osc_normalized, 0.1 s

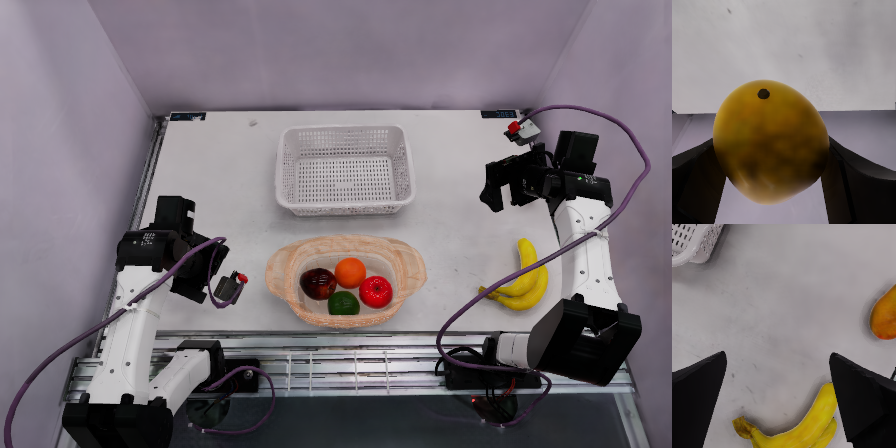R 340 -326 218, 69 32 -65, 42 -91 -1, 83. L 196 339 179, 29 4 -96, -87 42 -25, 68. Camera -172 19 959, 50 1 -86, -1 -100 -2

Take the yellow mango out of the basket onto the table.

[0.000, 0.000, 0.000, 0.000, 0.000, 0.000, -1.00, -0.007, 0.003, -0.093, -0.001, 0.005, 0.009, 0.36]
